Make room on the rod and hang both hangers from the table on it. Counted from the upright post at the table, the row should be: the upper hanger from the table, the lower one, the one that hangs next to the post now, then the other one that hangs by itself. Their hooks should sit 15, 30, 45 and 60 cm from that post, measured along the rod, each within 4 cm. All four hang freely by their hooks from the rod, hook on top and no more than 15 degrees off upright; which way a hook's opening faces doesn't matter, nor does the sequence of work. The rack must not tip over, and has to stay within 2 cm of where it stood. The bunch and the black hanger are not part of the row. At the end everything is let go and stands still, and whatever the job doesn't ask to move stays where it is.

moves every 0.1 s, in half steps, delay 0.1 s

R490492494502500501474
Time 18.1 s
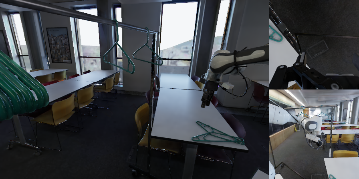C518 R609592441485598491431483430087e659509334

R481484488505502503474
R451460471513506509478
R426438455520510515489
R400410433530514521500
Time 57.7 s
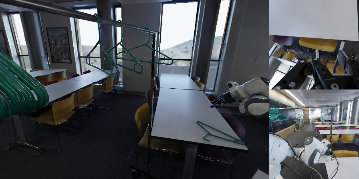C518 R642603475465568564439536429040e704528335

R654584553486512518500
R659586554488514518500
R661588558488514518500
R665590557490514517500
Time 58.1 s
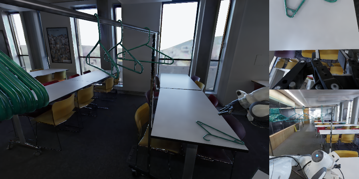C518 R662620478463572559431521431040e715539338

R667592556492514517500
R669596556494516516500
R673598553496516516500
R674602550497518513500
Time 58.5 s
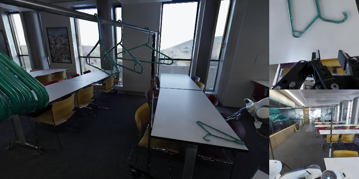C518 R682638481460573556425509435040e725553339

R675602548499518513500
R664592544501516510500
R653582539502514508500
R627554537505512503500
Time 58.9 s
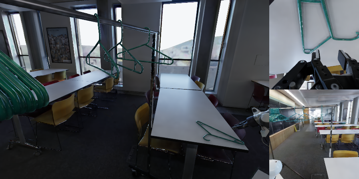C518 R700656483458572555420499440040e731568340

R608532534506510500500
R586508529505508497500
R575492526505506495500
R568482522504506493500
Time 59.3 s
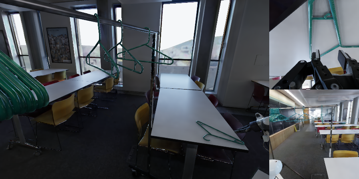C518 R707665484456570556419496442040e733578341

R567480520504506491500
R567478518504506491500
R566478516504506491500
R557480514504504491500
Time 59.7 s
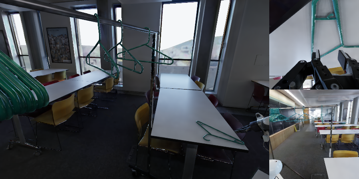C518 R709664486457570557418496443040e733579341

R537484509502502493500
R519490501
R505496497
R499500494
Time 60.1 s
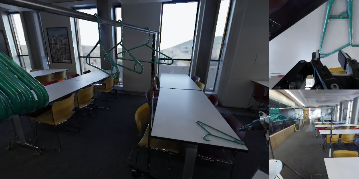C518 R716662488460570559417500444040e733578342

R496502493
R497502495
R497502495
R495502495
R495502495
R497502497
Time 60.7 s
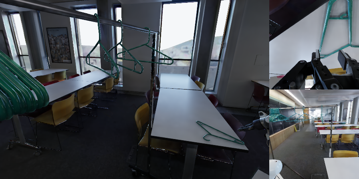C518 R716662487460571559417500444040e733578342

hold
hold
hold
hold
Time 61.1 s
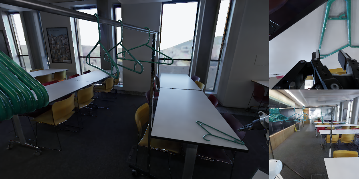C518 R715662487460571558417500444040e733577342

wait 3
R496514507
R493528512
R482564527
R476592541502504500500
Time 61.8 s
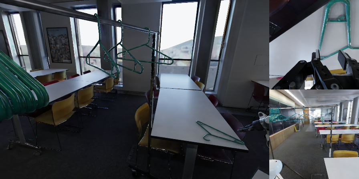C518 R715665487460571558417499444040e733578343

R476602550
R479600553
R487582545
R496566534506502500500
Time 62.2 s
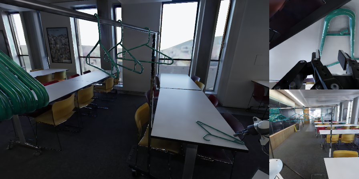C518 R711677490461573557417499445040e732581350

R503550526506502500500
R504538522506502500500
R501526520506500500500
R499520521506500500500
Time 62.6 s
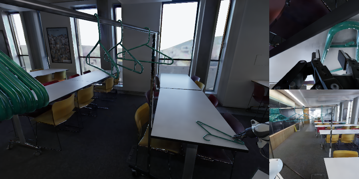C518 R711683491462573557416499446040e732585353

R497516519506500500500
R497514519506498500500
R497514519506498500460
R495514520506498500460e499524513
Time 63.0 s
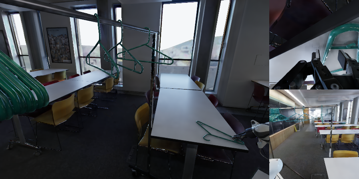C518 R711684491462573557416499446038e732586353

R494512518505500503464e499522511
R493510514503500503475
R496508507500500502485
R497508505500500502492
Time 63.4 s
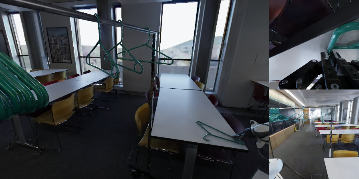C518 R711684493462571559416501445009e732588354

R499508502500500502492
R498508500500500502492
R498508500
R498508500
R498508500
R498508499
R498508499
R498508499
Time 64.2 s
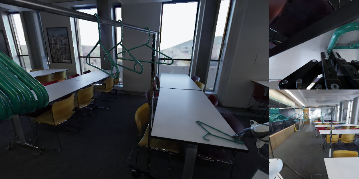C518 R711684494462571560416501446009e732589354

R497508497
R499508496
R499508496
R499508494
R499498496
R499488496
R492462494
R483436492497498503492
R449408480492494508492
R416390464485490514492
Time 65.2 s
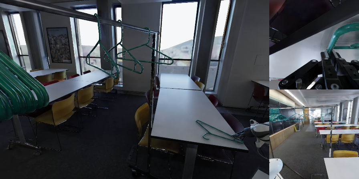C518 R710682495461570560416501445009e732588354

R377380441476488521492
R352380424469486524492
R337382412465486525492
R332386407463486526492
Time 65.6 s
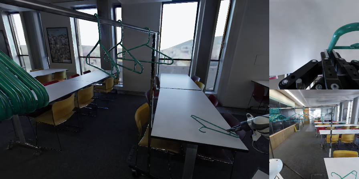C518 R694667493449567554421489440009e732583351

R331390405463486524492
R333394405462486522492
R333398407462488522492
R336400408462488520492
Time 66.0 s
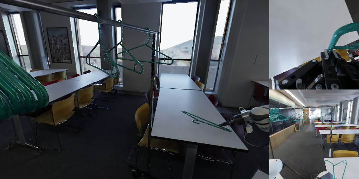C518 R669650486435564541429470436009e731575350

R336402408462490520492
R336404410462490520492
R337406412461490518492
R336408416461490518492e475432517
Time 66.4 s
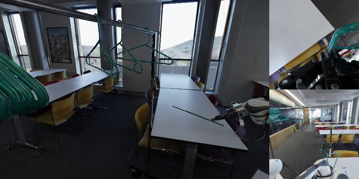C518 R645634478424558529439452437009e730570351

R335408421461490516492e473434525
R334410423462490514492
R334412423462492514492
R334414425462492514492
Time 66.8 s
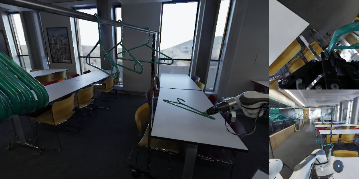C518 R621617471415550518450436441009e728567355

R335414427460494514492
R334414433462496514492
R333410438462498514492
R333410438462500514492
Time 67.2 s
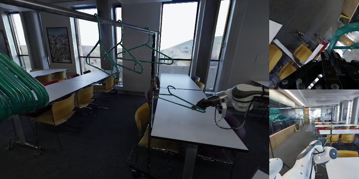C518 R597601465409541508461423449009e724565364

R334408440462500514492
R334408440462500514492
R335408443462502514492
R336408447462502514492
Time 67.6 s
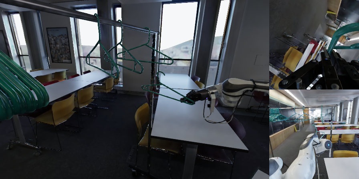C518 R574584459405530502472412461009e718563376

R337406453464504513492
R336404456464504513492e405442572
R336402457464506513492e394438571
R334402458464508511492
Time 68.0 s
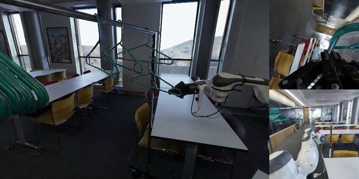C518 R551568455401517500484404476009e707561388

R337402461465510509492
R339400461467510508492
R357412465471510507492
R374422466475508506492
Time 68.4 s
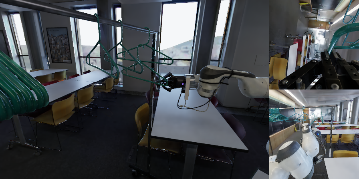C518 R529552452400506504494401491009e692558399

R406444473480506501492
R431460474484504500492
R461478477489502497492
R478490477492500494492
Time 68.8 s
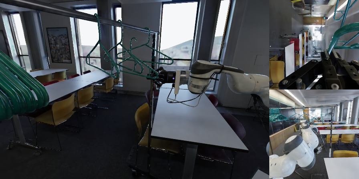C518 R516543451400500507500400500009e679555404

R485498475494500491492
R487502472496498491492
R486502469496498491492
R485504467496498491492
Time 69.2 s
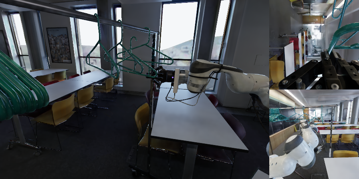C518 R515541452400500508501400502009e678555405

R485504467498498490492
R488504470500498492492
R493504479502498493492
R497504488
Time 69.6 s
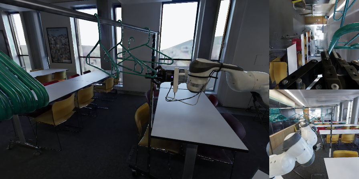C518 R513541449400503507498400503009e677551403

R503504497
R507504502
R507504504
R505504503
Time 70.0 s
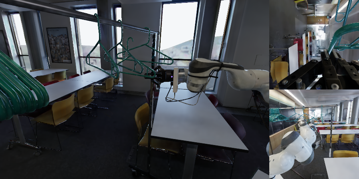C518 R513542448400504508496400503009e677549402

hold
hold
hold
hold
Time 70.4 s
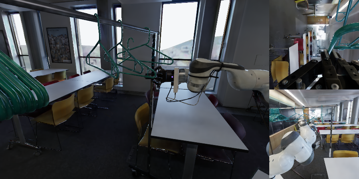C518 R513542448400505507495400503009e677549402

hold
hold
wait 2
R498496499
R498496499
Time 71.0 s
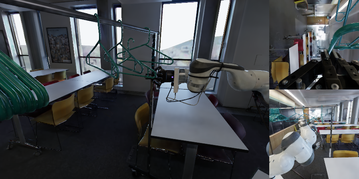C518 R513542448400504507496400504009e677550402

hold
hold
R500496502
R500496502
